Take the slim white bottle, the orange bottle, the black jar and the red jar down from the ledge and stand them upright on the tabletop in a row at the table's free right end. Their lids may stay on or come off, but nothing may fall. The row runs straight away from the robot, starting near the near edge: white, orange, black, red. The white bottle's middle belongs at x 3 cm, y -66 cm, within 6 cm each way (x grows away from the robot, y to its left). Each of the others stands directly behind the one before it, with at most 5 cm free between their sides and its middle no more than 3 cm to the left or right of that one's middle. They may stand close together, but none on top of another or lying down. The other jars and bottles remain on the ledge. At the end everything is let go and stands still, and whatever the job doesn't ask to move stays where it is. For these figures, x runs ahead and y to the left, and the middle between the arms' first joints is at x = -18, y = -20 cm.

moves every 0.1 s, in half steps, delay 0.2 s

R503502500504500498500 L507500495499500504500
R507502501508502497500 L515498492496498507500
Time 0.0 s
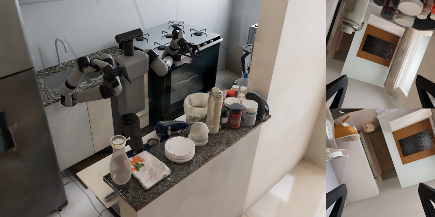C534 R452703589563538432578468554089e368747634 L549703678562538431560534572089e512748766

R514504505518504495500 L526502480492498517500
R520510505525506496500e505492480 L536502476490498523500
R527514506529506494500e506488476 L545502468489500530500e535480491
R529510507532508491500 L551504462487500535500e538474491
R529510507535508491500 L553498459487498535500
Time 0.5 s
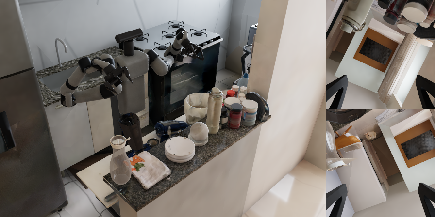C534 R456705590563546437578456545089e368745632 L556705672554544429552549570089e516745766

R530512509535508494500 L552498458486498533500
R531516507535508494500 L552504458487498535500
R531518507538508494500 L552502458487498535500
R530518509538508494500 L552500458487500535500
R530518509535508494500 L550500457487500535500
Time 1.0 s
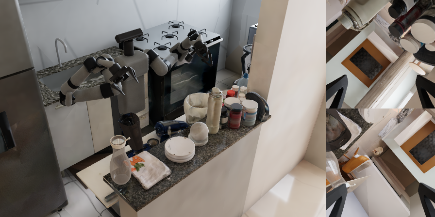C534 R463706592563558448575438522089e368741628 L570707662540551424530571564089e524737763

R530518509535506494500 L550498457486500533500
R530518509538506494500 L550498457485500535500
R530516509536508493500 L549498458487498535500
R532514510536508493500 L548498460490498534500
R532512510538506491500 L541504461494496533500
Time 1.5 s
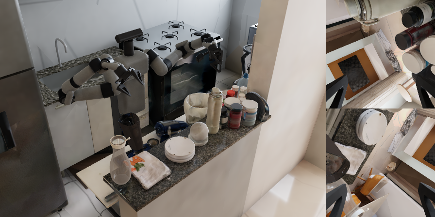C534 R470709593565567464570429496089e369736624 L583709652523552418504584554089e532728758

R533512508535506491500 L538510467500494533500
R531510507535508491500 L531520472507494534500
R530512509536508493500 L529524475513492533500
R530512509538508491500 L523528478517492532500
R530510506536508490500 L522530479518492530500
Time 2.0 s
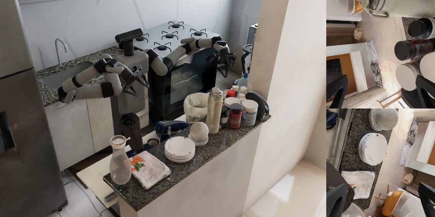C534 R476712595568570480564429471089e371731620 L592714644511557419477581554089e538719752

R530510506535508491500 L522532482518490530500
R530510506536508493500 L522532482520490532500
R530512509536508493500 L522532479519492533500
R530512506535510491500 L522530479519492533500
R530512506535510491500 L520532478520492532500
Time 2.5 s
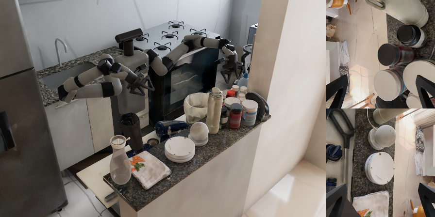C534 R484715597575567499554439442089e373727616 L598724639496571429448559562089e543708741

R530512506536508493500 L520536478520492532500
R529514507538508494500 L520546481521492533500
R527514506536508493500 L522548482521492533500
R529514504536508493500 L519550479521492533500
R529516504536510493500 L514550475521492533500
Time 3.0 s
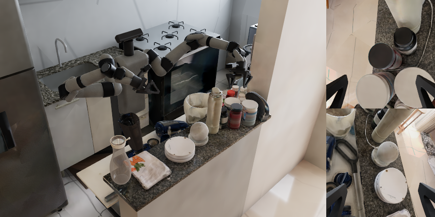C534 R492716599581557513544455422089e375723613 L604731634479577439429531564089e546701725

R519512503521506498500 L505538483514496521500
R516512504521504498500 L501536484512498516500
R520510502527506497500 L504532487511496518500e498518436
R517514502523504499500 L505528488509496514500e497512443
R519510503521504498500 L498520487508500510500
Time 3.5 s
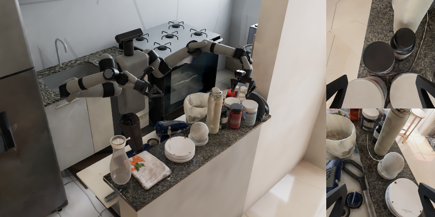C534 R497718600585548521537474411089e376722612 L607739630466577446421508561089e548705708

R521508503525506493500 L498508487506500505500
R520512505524504495500 L501508493504500504500
R511510502513502498500 L499510499
R510506501511502499500 L499512501e498486490
R514504502517504496500 L499504501e497476494
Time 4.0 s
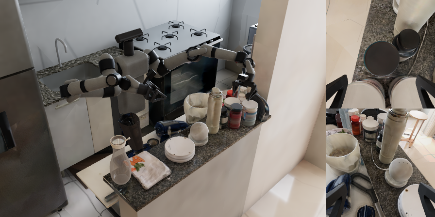C534 R501720601588541526533488406089e378722610 L607742628462576448421502561089e547708699

R516508504520504496500 L499494499
R513510504515502498500 L500482492
R511508502511502499500 L500486494
R508504500507502498500
R503504500
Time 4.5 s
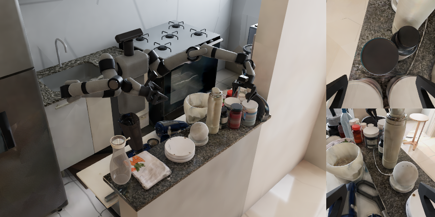C534 R503720602589535528530498405089e378721610 L607744629461577449421500561089e547707698

R501504499
R501504501
R501504501
hold
hold
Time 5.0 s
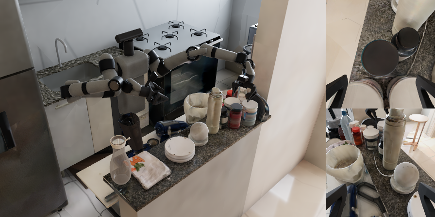C534 R504720602590534528530499405089e378721609 L607743628461577449421500561089e547707698

hold
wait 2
L498508496
L495514490
L486528479
L482536473
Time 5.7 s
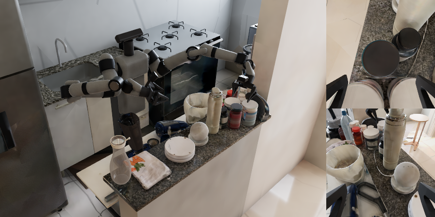C534 R504721602590534528530500405089e378721609 L606745627461577449420500561089e547706698

L476538467
L477536468
L479530475
L484522482
L491512489
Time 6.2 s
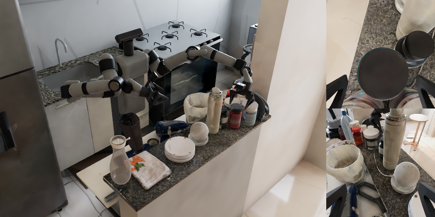C534 R504721602590534528530500405089e379721609 L602754621461577449420500560089e547706698

L492510490
L494506492501500501460
L493502493500500500460
L496502496500502500460
L494504497501502501460
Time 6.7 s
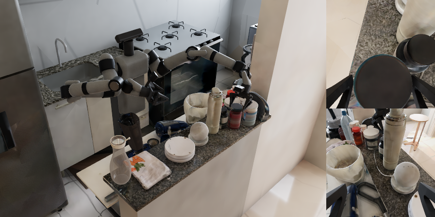C534 R504721602590534528530500405089e379721609 L602755620462577449420501560064e546706697

L499504499500500503460
L496504499500500503460
L497496500
L500488503
L502466507
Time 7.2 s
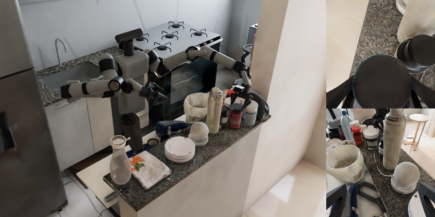C534 R504721602590534528530500405089e379721609 L602755620462577449420501560064e546706697

L502448510
L505414507
L509390505
L506376505
L499376504
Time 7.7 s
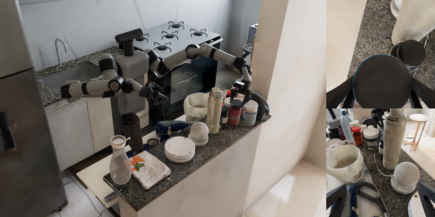C534 R504721602590534528530500405089e379721609 L601743621460577450421498561064e545701698

L482384508
L474386514e487444529
L461388524e484434553
L456392533
L451394536
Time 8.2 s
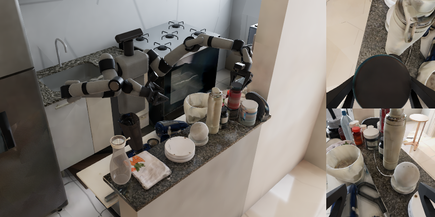C534 R504721602590534528530500405089e379721609 L595717624460577451421498561064e542689702

L448390531496500496490
L442388528496500496490
L440392530
L437410521
L433430512
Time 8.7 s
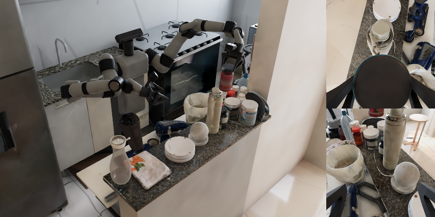C534 R504721602590534528530500405089e379721609 L584697631461578450420498560064e536675714

L429462495
L433484482
L450494484
L452502481
L448508474
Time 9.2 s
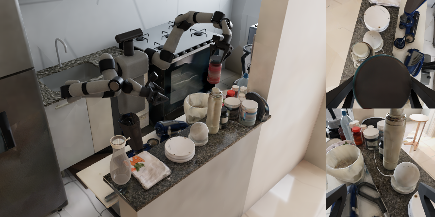C534 R504721602590534528530500405089e379721609 L566688631461578452421498561064e529667722

L435514468
L438514467
L440514467
L442512469
L439514469
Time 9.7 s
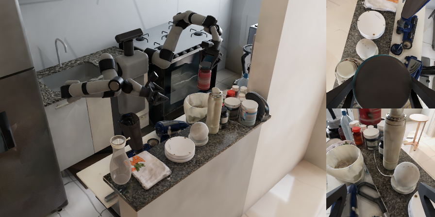C534 R504721602590534528530500405089e379721609 L552694623461578451421499561064e527666724

L439516469
L438520467
L440520467
L440520467e498500485
L446520470e501502484
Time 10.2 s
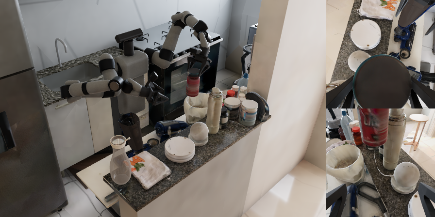C534 R504721602590534528530500405089e379721609 L536700615461577450421499561064e525664723

L467514480
L478516485
L474512484
L469510483
L477508487
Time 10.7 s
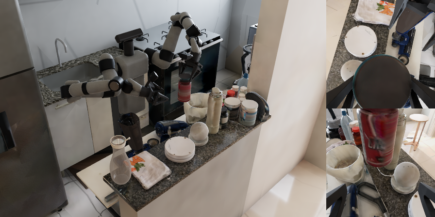C534 R504721602590534528530500405089e379721609 L527703610461577450420500561064e525664720

L483506489e510510492
L488502492e513514495
L494500492
L498498490
L488498489
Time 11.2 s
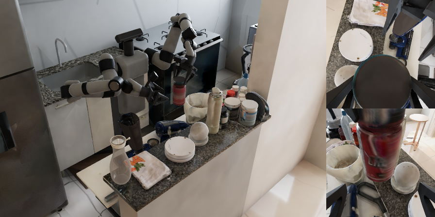C534 R504721602590534528530500405089e379721609 L522706607461578451421499561064e525665717

L487498491
L493498493e514514497
L496498496e515516498
L503496497
L510492498
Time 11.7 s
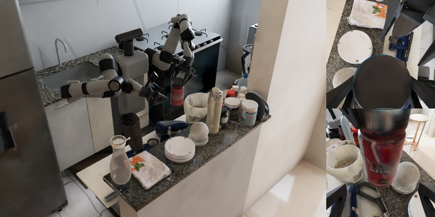C534 R504721602590534528530500405089e379721609 L518707606461578451422499562064e526665716

L510492498
L510492498
L504494498
hold
hold
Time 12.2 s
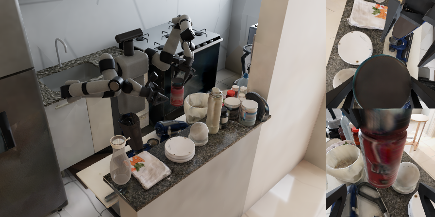C534 R504721602590534528530500405089e379721609 L519706606461577450421500561064e527666716

hold
R511500502
R520500505
R539500511
R552498515
R559500519 Le513514501
R560498520 Le514516499
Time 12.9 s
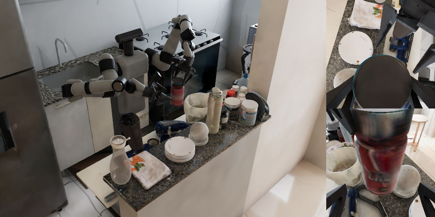C534 R509721603590533528529501404089e382718607 L519706606461577450421500561064e527667716

R549498515
R535500513
R519498506
R510498504e508480497
R504498501499500501460e503484500
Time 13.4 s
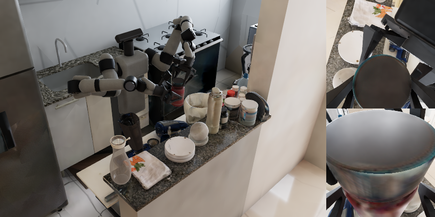C534 R521721606590534528530501405089e391710602 L519707606461577450420499560064e529668716

R500496506497500500460 Le508512500
R499496504497500500460 Le508510500
R500498500497500500460
R500498500497500500460
R500498500499500499460
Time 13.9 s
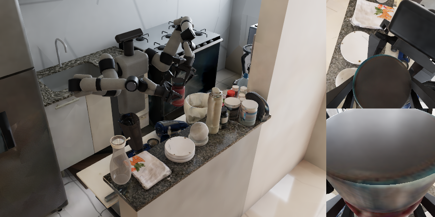C534 R522721606590534528530501405065e393707601 L520706605462577449420501560064e529669716

L499502501500502500523
L500502503500502500523
L499502501500500500520
hold
hold
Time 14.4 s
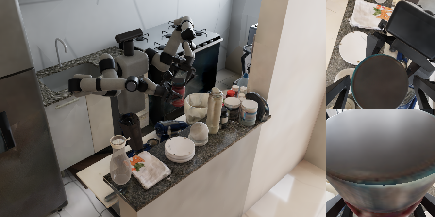C534 R522722606590534528529500404065e392708601 L519706606461577449421500561083e529670716

L504502498
hold
R491498492500502500490 L506492505
R481496482 L510482512
R463490463500506500490 L527470524497500503500
R452486451501510499490 L538462532494498503500
R466488463501508499490 L536472522496496502500
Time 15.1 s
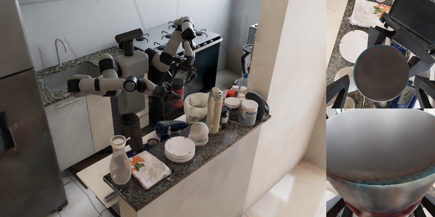C534 R520722604590535526528500404065e391709602 L520705607461577450421500561084e530670717

R464488465500506500490 L536482522496498502500
R456488457500508500490 L545488528497498503500
R445480442500512497490 L560488533495496506500
R466484463500508497490 L535492518
R469484466500506497490 L538500518494498503500
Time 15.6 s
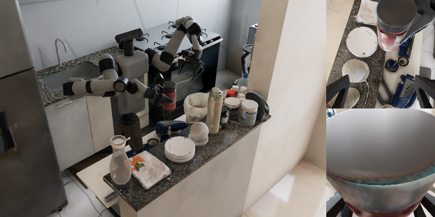C534 R508720592592535519520501402065e383716606 L532700615461575446419500559084e533674724

R458484459499508499490 L552508523494498503500
R445480442500512497490 L571514529495496506500
R466482463500506497490 L543512518497498506500
R467484468500506497490 L539506517496500504500
R457486461500508500490 L552506523494500503500
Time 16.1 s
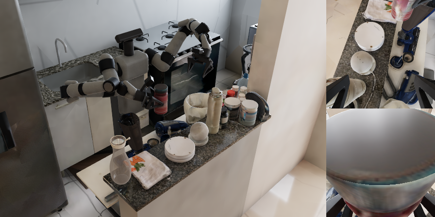C534 R498717582593534512513501401065e378722610 L544702620461572442417500556084e536680730

R445482444499512499490 L571510529493496505500
R467482465500508497490 L545512519496496504500
R467486470500506497490 L538518518495498506484
R456488462499508499490 L548522522493498505484
R444484446499512499490 L561530528493496507492
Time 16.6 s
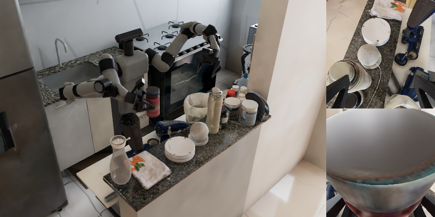C534 R490716573593535507507501400065e375726613 L555704624460568439417502556077e539686733

R441490449501514499490 L562544530493494507500
R441496455501516499490 L554546527490496508500
R441500457500516497490 L549546526490496508500
R439508460500520497490 L548554525493494507500
R436518463501522499490 L548554525493494507500
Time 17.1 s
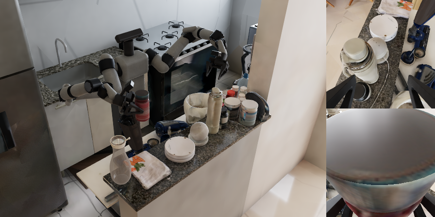C534 R476714561594534494494500400065e372731616 L568713630460562433415502552067e541695738

R433518463500524500490 L548554525490494508500
R435522465500524500490 L546558521492494506500
R435522465500524500490e494542524 L542562516495496506500
R435524465500524500490e497542524 L540562512495496506500
R462506479500514497490 L526538507
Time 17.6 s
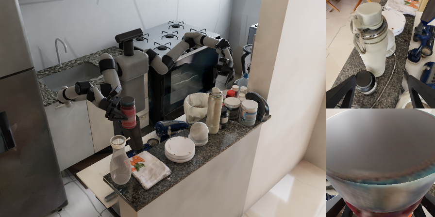C534 R459720552590535475474499403065e369738623 L579726635459555427413500549067e543704741

R461510481500516497490 L520546499
R449520475500520500490 L521556492497498500500
R438526470500524500490 L525566490e509522484
R444544473503522500490 L520574493499498504500
R448550477500522500490 L515566487
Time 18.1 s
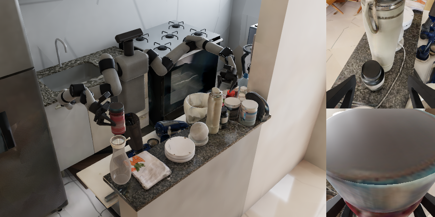C534 R448725546586535461459500409065e368746628 L586739635461552425412500547067e545708739

R460548482500518500490e506544529 L511550485
R470556489499514499490e508548529 L509534490
R477560493500512497490 L505526494500498503500
R477562495500512497490 L507526495e505486486
R477568493500514500490 L507518498e504480487
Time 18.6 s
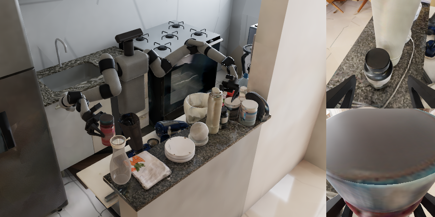C534 R439737542579535450446500416065e368754635 L588749632460551424412500547067e546711736

R480572495500512500490 L501502499
R481574497500510500490e512542538 L495480490
R487544499499508499490e517536523 L498486493
R490538499498506496490 L498494496
R489540498497508497490 L498494496
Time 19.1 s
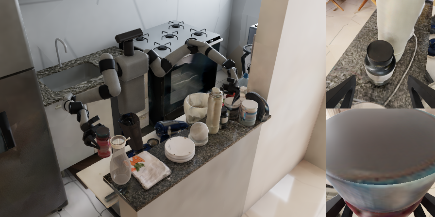C534 R432757541572536441436502423065e368761645 L589753633460551424411498545067e547709734

R481568497500512500490 L500496497e500484494
R489554501503506500490e515528525 L499496499e500482494
R490544499500506500490e519530520
R493546496497508497490
R490560496497510497490
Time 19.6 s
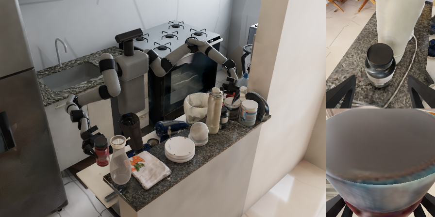C534 R429768540568536436431500427065e370767652 L589751632460551424411499546067e547708733

R491574498501508499490 L501504501
R493574496501506499490
R498566496499506499490e523528516
R500538497e527528511
R507524495
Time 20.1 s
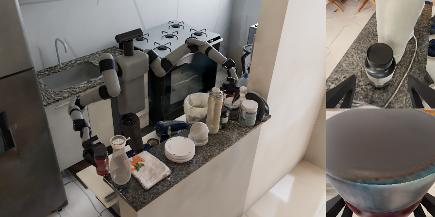C534 R427784539564535432427500431065e373770655 L589752632460551424411499546067e547707733

R511520494
R511524494
R510526498e518516501
R507516495e520518502
R508508497 Le500488497
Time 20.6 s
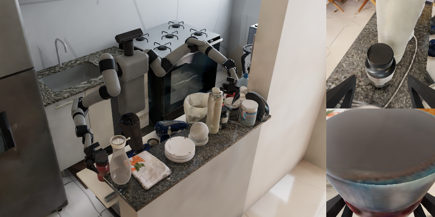C534 R428794539563535431426499433065e376774657 L589752632460551424411499546067e547707733

R511508499 Le500488497
R510508498
R510510498 L500496500
R510510498e518514501
R510504498e520516502
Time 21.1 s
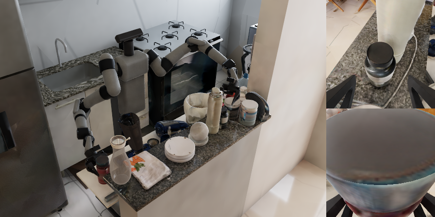C534 R428797538563535430426500433065e379776657 L589752632460551424411499546067e547706733

R510500498
R507498498
R507498501
R507498501
R504500501
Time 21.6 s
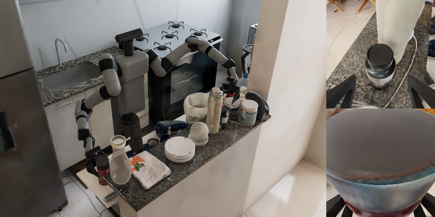C534 R429797538563534430426499433065e381778658 L589752632460551424411499546067e547706733

R504500501
R504500501
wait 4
R503506497 L495504493
R505510494 L494506486
R508514491 L489514474
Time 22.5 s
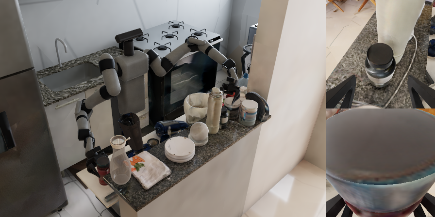C534 R430798538563534431426500432065e381778657 L589752632460551424411499546067e547706732

R507512490 L484520464
R508514485 L480528460
R508516483e518510489 L478526456
R505514486e518510492 L481522461
R505510491 L486520468
